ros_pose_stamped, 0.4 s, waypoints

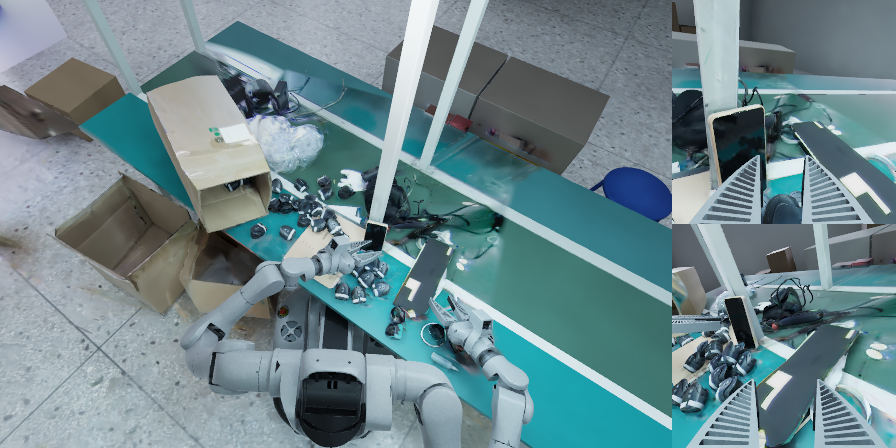R 310 -340 129, 82 35 -46, 25 -93 -27, 62. L 484 -111 137, 51 -77 -39, -79 -60 15, 45. Camera -160 -4 1347, 52 2 -85, 6 -100 2
right_pose: {position: {x: 0.3101, y: -0.3403, z: 0.1285}, orientation: {x: -0.853, y: -0.042, z: -0.487, w: 0.184}}
right_gripper: {position: 0.0624}
left_pose: {position: {x: 0.4843, y: -0.1112, z: 0.1370}, orientation: {x: 0.765, y: -0.336, z: 0.462, w: 0.299}}
left_gripper: {position: 0.0449}

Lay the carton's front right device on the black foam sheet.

right_pose: {position: {x: 0.3978, y: -0.2278, z: 0.1089}, orientation: {x: -0.845, y: 0.039, z: -0.520, w: 0.115}}
right_gripper: {position: 0.0646}
left_pose: {position: {x: 0.5160, y: 0.0364, z: 0.1312}, orientation: {x: 0.759, y: -0.295, z: 0.513, w: 0.271}}
left_gripper: {position: 0.0679}
